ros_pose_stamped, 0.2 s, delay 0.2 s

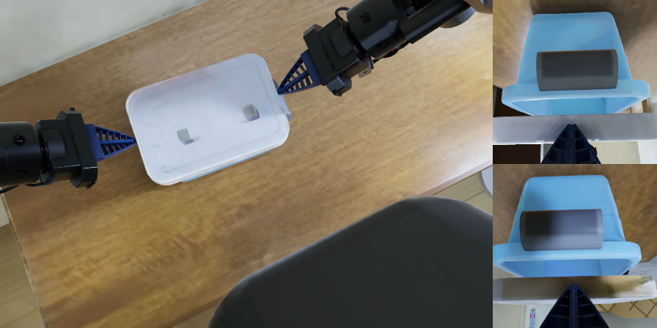R 411 -191 170, 8 75 -65, -99 10 0, 0. L 440 84 171, -5 -76 -65, 100 -8 2, 0. Camera 145 10 853, 24 -12 -96, -44 -90 0
right_pose: {position: {x: 0.4113, y: -0.1915, z: 0.1704}, orientation: {x: -0.609, y: 0.675, z: 0.279, w: 0.310}}
right_gripper: {position: 0.0000}
left_pose: {position: {x: 0.4395, y: 0.0837, z: 0.1706}, orientation: {x: 0.672, y: 0.612, z: -0.299, w: 0.290}}
left_gripper: {position: 0.0000}

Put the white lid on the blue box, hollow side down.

right_pose: {position: {x: 0.4118, y: -0.1862, z: 0.1669}, orientation: {x: -0.610, y: 0.670, z: 0.282, w: 0.314}}
left_pose: {position: {x: 0.4363, y: 0.0790, z: 0.1672}, orientation: {x: 0.672, y: 0.609, z: -0.306, w: 0.290}}
